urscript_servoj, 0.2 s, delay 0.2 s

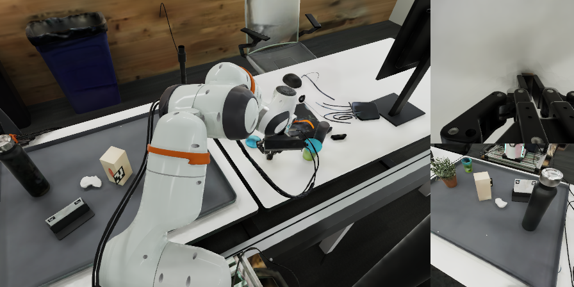R joints -37 44 -20 -99 24 140 -47, 376 -546 4, 0 0 -100, 41 91 0, 12. Camera -203 -9 892, 61 -30 -73, -44 -90 0
servoj([-0.6461, 0.7616, -0.3545, -1.7246, 0.4246, 2.4409, -0.8230])
rq_move(219)

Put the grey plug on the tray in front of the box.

servoj([-0.6211, 0.6594, -0.3897, -1.7498, 0.3806, 2.3666, -0.7961])
rq_move(254)
